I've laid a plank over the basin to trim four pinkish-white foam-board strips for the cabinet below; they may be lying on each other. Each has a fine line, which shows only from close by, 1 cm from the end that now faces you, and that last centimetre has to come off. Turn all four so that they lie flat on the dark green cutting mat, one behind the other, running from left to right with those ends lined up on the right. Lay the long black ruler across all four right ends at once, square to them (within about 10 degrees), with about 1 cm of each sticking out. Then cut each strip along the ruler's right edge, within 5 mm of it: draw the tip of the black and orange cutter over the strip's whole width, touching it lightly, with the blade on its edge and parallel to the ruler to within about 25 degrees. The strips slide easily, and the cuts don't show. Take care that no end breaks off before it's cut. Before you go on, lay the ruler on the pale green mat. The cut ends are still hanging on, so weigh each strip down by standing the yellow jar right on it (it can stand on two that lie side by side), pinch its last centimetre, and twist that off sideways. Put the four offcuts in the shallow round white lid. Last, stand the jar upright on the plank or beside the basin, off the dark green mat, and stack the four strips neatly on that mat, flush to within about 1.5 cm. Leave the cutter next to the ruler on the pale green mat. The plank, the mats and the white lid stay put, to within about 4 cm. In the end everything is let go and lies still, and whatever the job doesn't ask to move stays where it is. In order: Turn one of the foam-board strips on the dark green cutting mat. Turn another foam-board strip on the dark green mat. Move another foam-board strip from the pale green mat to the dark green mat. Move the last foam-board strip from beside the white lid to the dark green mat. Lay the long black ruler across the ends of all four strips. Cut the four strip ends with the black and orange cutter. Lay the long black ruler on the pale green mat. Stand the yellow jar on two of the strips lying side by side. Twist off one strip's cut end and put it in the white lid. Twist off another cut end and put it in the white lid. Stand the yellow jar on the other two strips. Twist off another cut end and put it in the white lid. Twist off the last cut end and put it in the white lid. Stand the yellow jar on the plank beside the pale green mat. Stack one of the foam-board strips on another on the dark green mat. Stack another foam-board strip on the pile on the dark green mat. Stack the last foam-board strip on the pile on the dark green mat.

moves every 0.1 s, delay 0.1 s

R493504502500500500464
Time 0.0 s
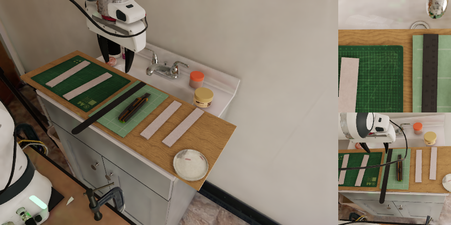C544 R466602405497600504583505444082e414484313

R485509505499501500464
R468519511499502499479
R453527518499503498500
R439535523498504498500
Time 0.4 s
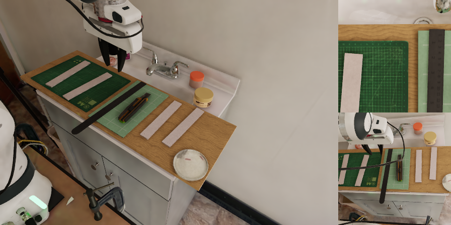C544 R459605406497600503583504444047e414484315

R432540525498505498500
R442536522498505498500
R454530519499504499500
R471521514500503499500
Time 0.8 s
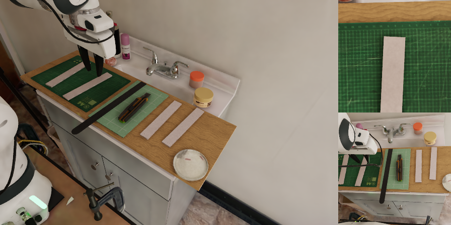C544 R440616412499600500581501442047e414484320

R483513511500503499500
R491508508
R494504508
R497502507
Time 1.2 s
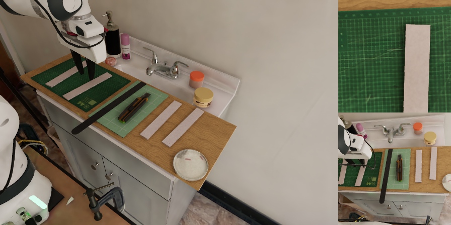C544 R435620413499600499580501440047e415484324

R498500507
R499500507
R499500507
R499500507
R499500507
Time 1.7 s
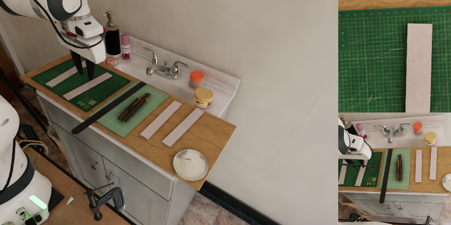C544 R435620413499600499580501440047e415484324

R499500506
R500500504
R501500503
hold
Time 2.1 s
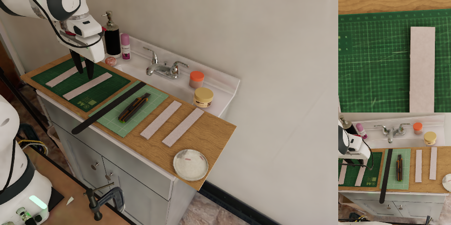C544 R434620415500600500580500439047e415484325

hold
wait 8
R501508499
R501516499
R501517499
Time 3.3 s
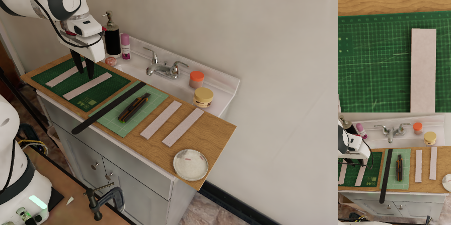C544 R435620415500600500580500440047e416485326

R501521498
R501521497
R502519496
R502514496
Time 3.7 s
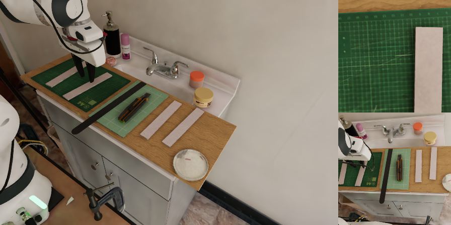C544 R434626416500600500580500440047e418485330

R502512496
R502511496
R502511496
R502510495
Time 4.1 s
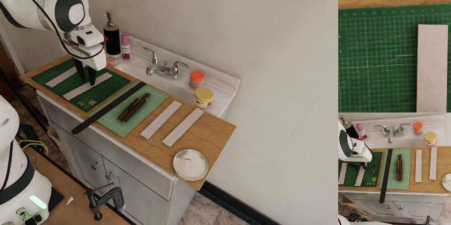C544 R434629416500600500580500440047e420486333

R502510495
R502509495
R502509495
R502507495
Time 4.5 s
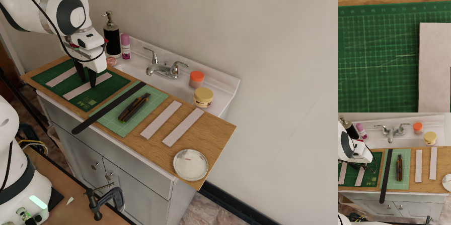C544 R434630416500600500580500440047e420486334

R502505495
R502503495
R502502495
R502502496
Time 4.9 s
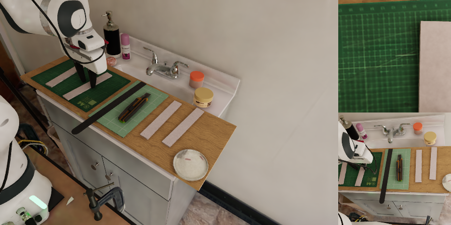C544 R435632415500600500580500440047e421486335

R501501496
R501501496
R501501496
R501501496
R501501496
R501501496
R501501496
R501501496
R501501496
R501501496
R501500497
R501499497
R501499497500500500476
R501499497500500500476
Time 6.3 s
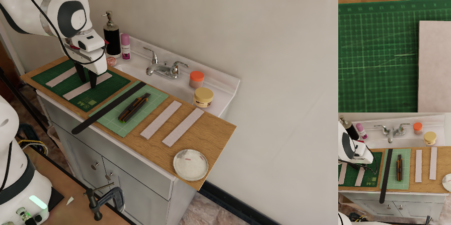C544 R435632416500600500580500440035e421486335

R501499497500500500488
R499496497500500500493
R499496497500500500494
R499496497500500500494
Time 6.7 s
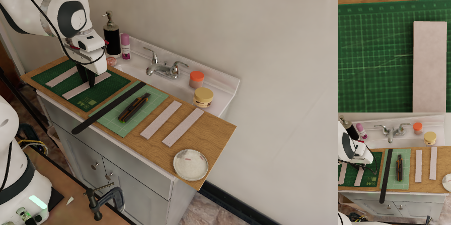C544 R435631416500600500580500439029e421486335

R499496497500500500504
R499496497
R499487497
R499478497
R502474501500490500500
R504472505500481500500
R505478511500470501500
R507484516499463501500
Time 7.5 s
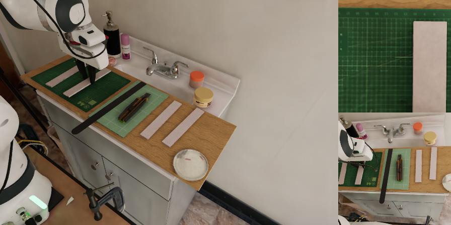C544 R436627416501600501585499448029e419486332

R508490519499459502500
R510494521498457501500
R511498522498456501500
R511501524497456501500
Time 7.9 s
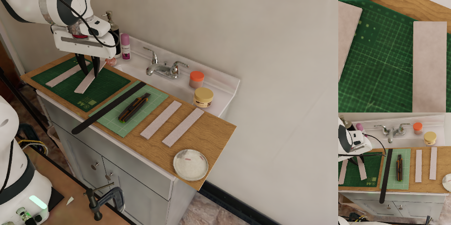C544 R439623421501600503600499491029e419486332

R511504525497456501500
R511505526497455501500
R512505526497455501500
R512505526497455501500
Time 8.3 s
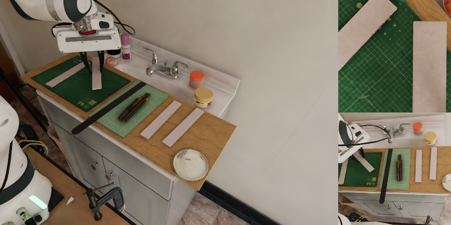C544 R441623426501600502594498535029e421486335

R513504526497457501500
R513504525497459500500
R512504522497465500500
R510505519497471501500
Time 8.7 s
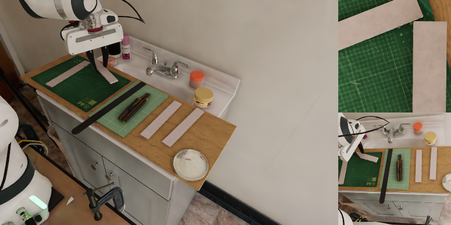C544 R444623431501600502575498566029e424488338

R508509515497478501500
R507514513497482501500
R505517510498488501500
R503519509498492501500
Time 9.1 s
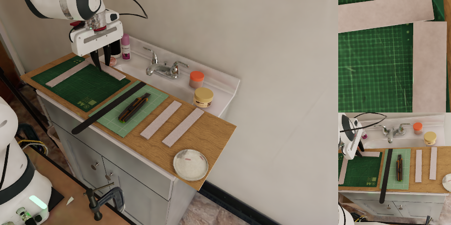C544 R445625433501600501559499581029e426489341

R503518510499495501500
R503516510499496501500
R504513510500497501500
R504511510
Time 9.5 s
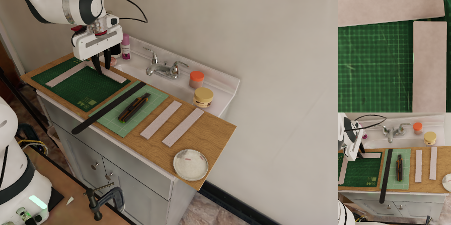C544 R445628433500600500557500582029e427490344

R505508510
R504506509
R504505509
R504505509
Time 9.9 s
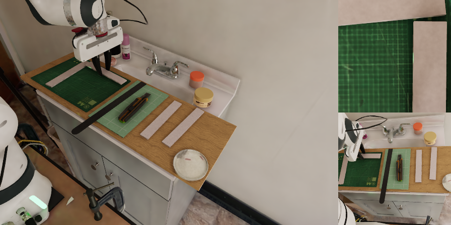C544 R445629433500600500557500582029e428490345

R504505509
R503505508
R502504506
R501503504
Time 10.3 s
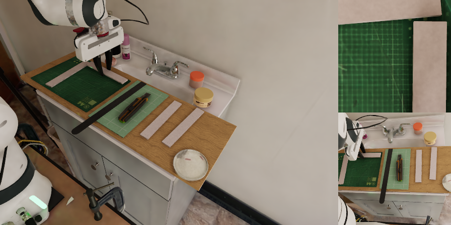C544 R446630435500600500556500583029e429491346

hold
hold
R499498499
R499498498
